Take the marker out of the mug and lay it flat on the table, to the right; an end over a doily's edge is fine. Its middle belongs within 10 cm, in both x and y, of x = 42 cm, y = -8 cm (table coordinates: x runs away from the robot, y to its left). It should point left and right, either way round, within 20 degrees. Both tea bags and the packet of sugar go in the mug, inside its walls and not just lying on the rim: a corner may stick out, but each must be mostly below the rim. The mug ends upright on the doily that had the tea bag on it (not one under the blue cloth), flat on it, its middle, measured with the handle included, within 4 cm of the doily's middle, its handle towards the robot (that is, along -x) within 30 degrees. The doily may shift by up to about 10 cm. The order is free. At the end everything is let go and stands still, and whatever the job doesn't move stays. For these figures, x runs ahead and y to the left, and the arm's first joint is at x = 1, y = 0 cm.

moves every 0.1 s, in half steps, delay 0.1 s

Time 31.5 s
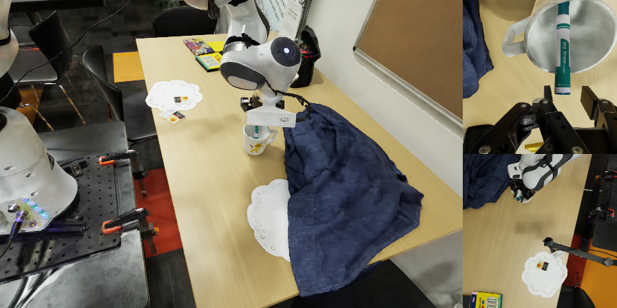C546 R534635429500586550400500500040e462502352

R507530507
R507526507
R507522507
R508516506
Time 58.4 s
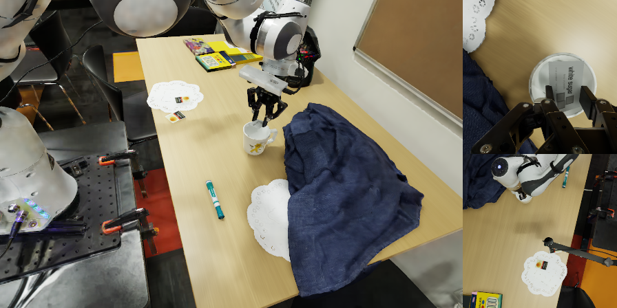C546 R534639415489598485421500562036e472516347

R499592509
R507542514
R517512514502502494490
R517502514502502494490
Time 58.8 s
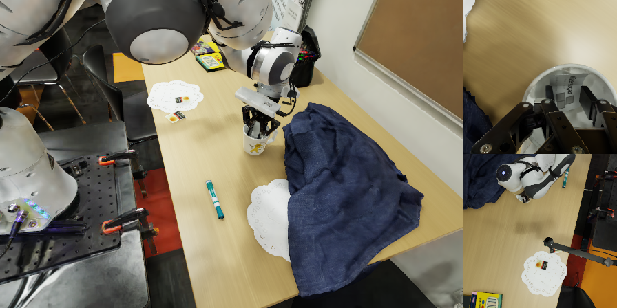C546 R532650415487598486421498561036e475522347

R509504511
R503508507
R499510502
R498510499
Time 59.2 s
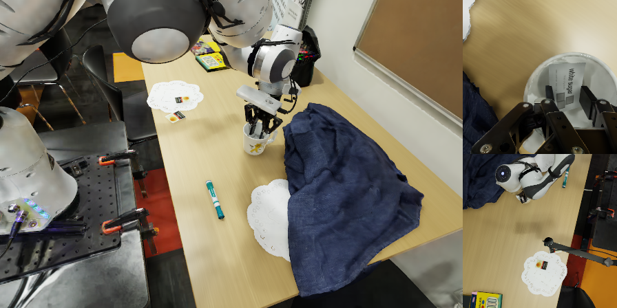C546 R534650416489598486421500562036e475523348

R498508499
R499504497
hold
hold
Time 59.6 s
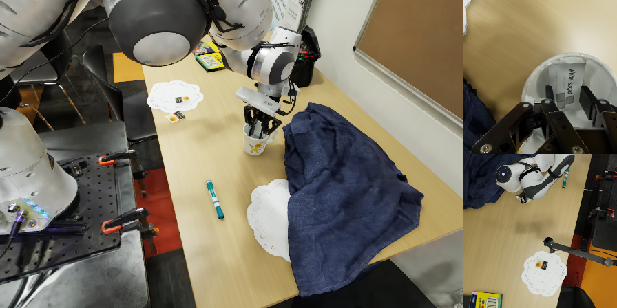C546 R534651417489598486421500562036e476523348

hold
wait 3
R498498499500500500514
R498498499500500500511
R498498499500500500511
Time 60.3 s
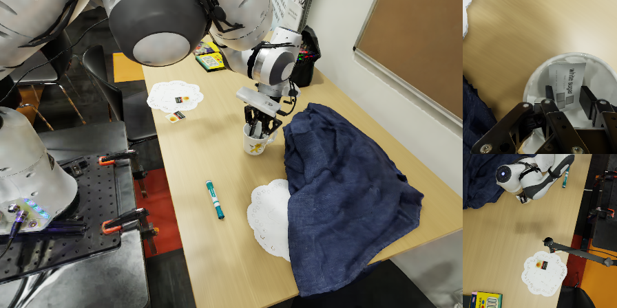C546 R534651416489598486422500562040e476523348

hold
hold
hold
hold
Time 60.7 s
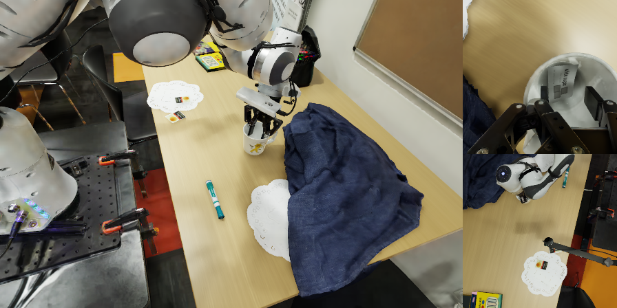C546 R534651416489598486422500562047e476523348

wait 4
R501460506
R507424512
R490398515502500497500
R470386513502502497500
R435414512504502498500
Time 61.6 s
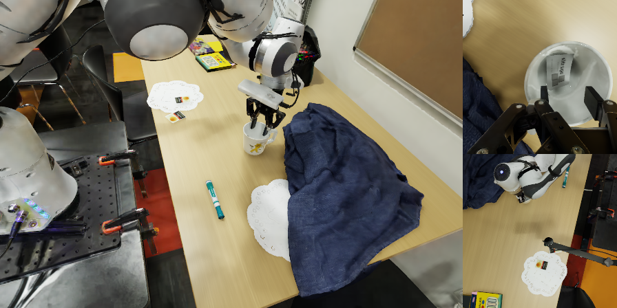C546 R536643420491599489421500562047e474520347

R405448509
R391478512501502498500
R388498517504504498500
R390504518505504496500
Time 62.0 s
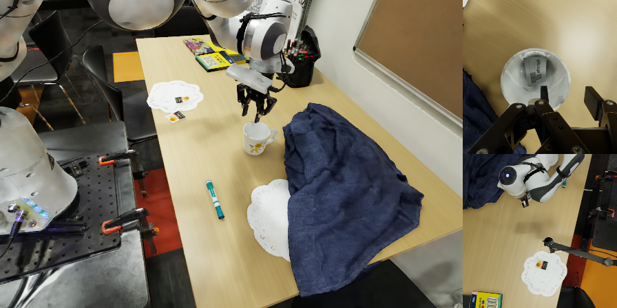C546 R526636424493599491421500562047e470511345

R399504515505504496500
R407512513504504493500
R415520513506504492500
R419526514504502491500
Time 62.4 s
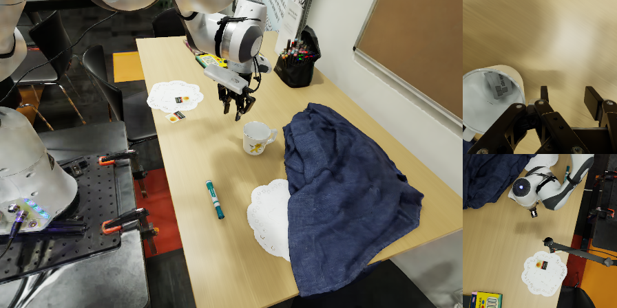C546 R511639428494600494422498563047e467507346

R420534516504502491500
R423538519504502491500
R429542520504502491500
R431542521502502489500
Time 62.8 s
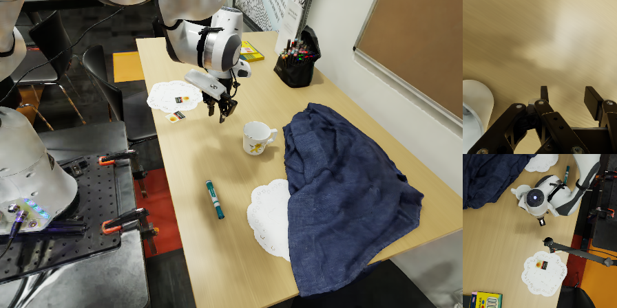C546 R497645431496600498422498563047e466506347

R431542524502504489500
R432542527504504491500
R430534533504504491500
R429528539504502491500
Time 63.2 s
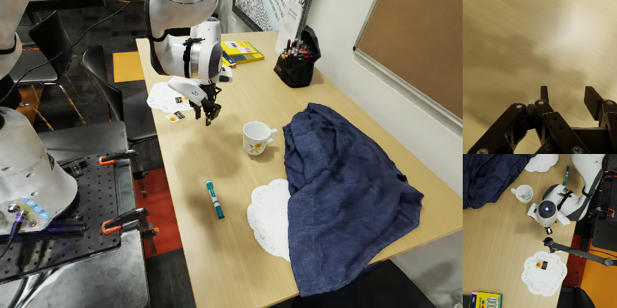C546 R484653436499600501423499564047e466507354

R432522541506502492500
R430512547506502492500
R431506550506504492500
R436502549506504492500
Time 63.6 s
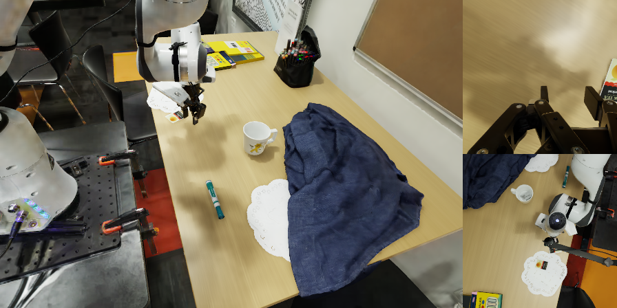C546 R473656441501600503423498564047e464508360

R456500538504502491500
R465498532503502492500
R473496526503502492500
R477496523503502492500
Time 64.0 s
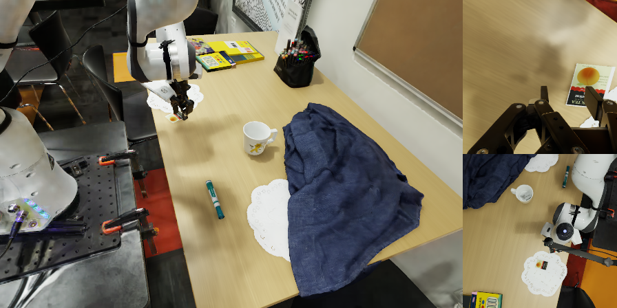C546 R464656447502600506423498564047e462508366

R480496520503502492500
R483494518502502494500
R487494516502502494500
R491494513502502494500
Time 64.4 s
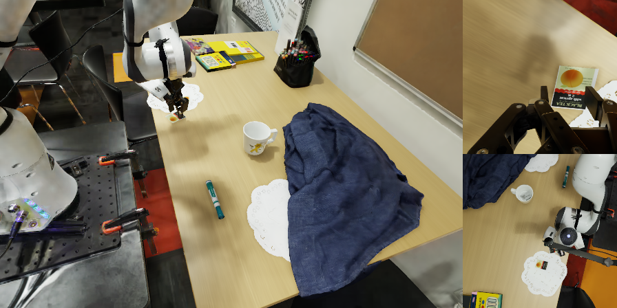C546 R459657450503600507424498565047e461508369

R493494514502502494500
R493494514502502494500
R494494513502500494500
R498494511500500493500
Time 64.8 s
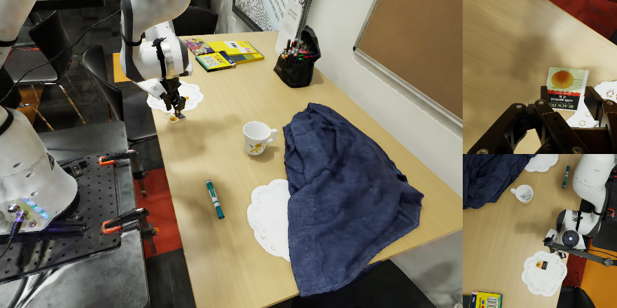C546 R457657452504600507424498565047e460508370

R503494507500500493500
R507494504500502493500
R509494504500502493500
R512492503502502494500
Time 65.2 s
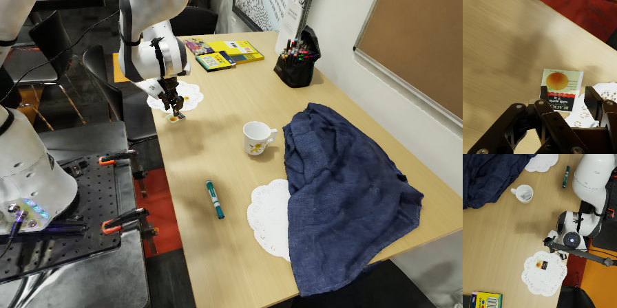C546 R455657452504600507424498565047e460508371

R512492503
R509492504
R507494504
R503496502
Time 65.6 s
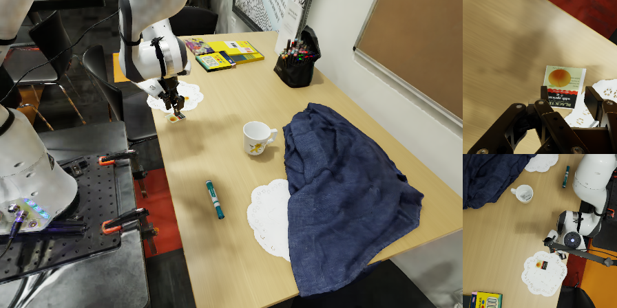C546 R457656453506599508424500565047e459507371

hold
hold
R499502497
R497504498
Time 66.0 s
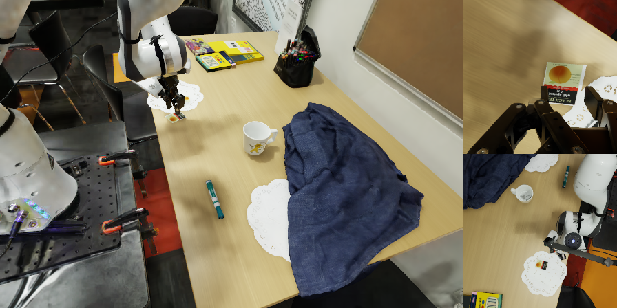C546 R457656453507599508424500565047e458506372

R497502498
R496502499
R496502499
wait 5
R501516503499504502521
R502526504499508502521
R503534507499510502519
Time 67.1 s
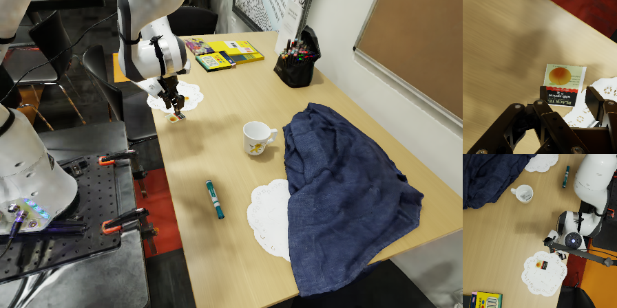C546 R457656453507599508425500566054e458506372

R504532508500508500510
R504532515500508500500
R505530518500508500500
R505530518500508500500
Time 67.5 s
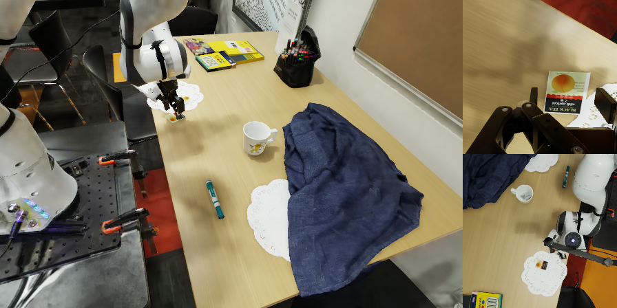C546 R457659451507600507428500569068e459508373

R507532519501508498500
R508532517501508498500
R506530516500506500500
R506524516
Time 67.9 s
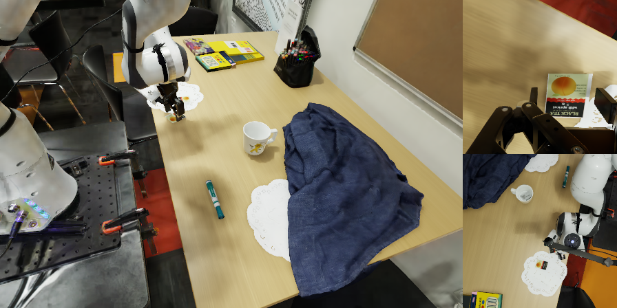C546 R457662452507599507430500572068e460510375

R506518516
R504516515
R506514513
R504512512
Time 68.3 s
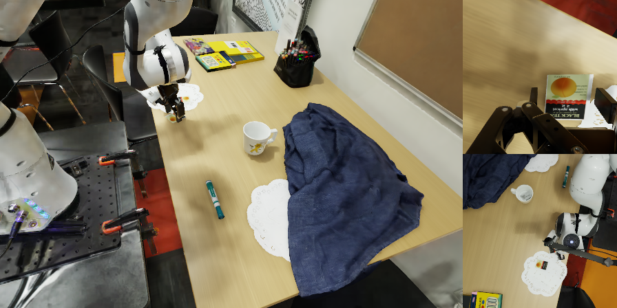C546 R457663453507600507431500573068e460512375

R502510511
R502508508
R502506504
hold
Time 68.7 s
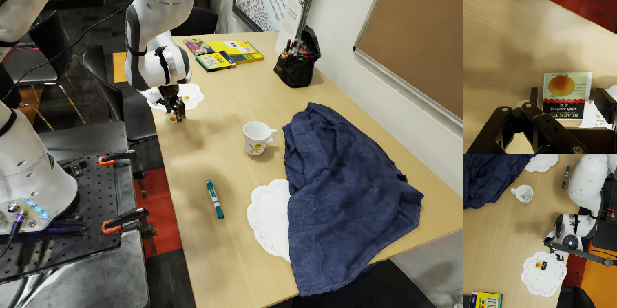C546 R457665454507600507431500573068e461513377

hold
R501498496
R501496496
R501496496
R501496496
R501496496
R501496496
R501496496
R501496496
R499496497
R499496497
R499496497
R499494497500500500460
